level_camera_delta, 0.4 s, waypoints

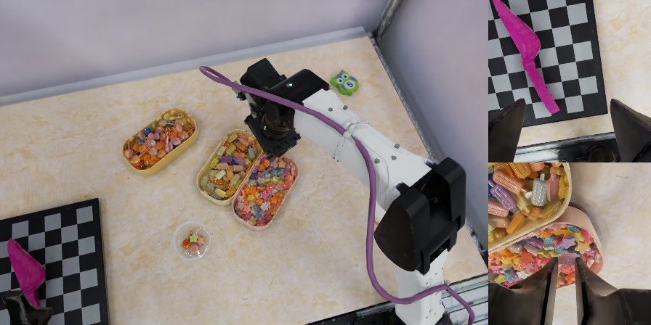R 74 657 287, -10 98 17, 87 0 50, 17. L -350 544 -39, -5 78 62, 100 -1 8, 85. Camera 740, 1 93 37, 100 -1 0

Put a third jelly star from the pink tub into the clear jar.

R485454478499492500486 L500500500500500500501
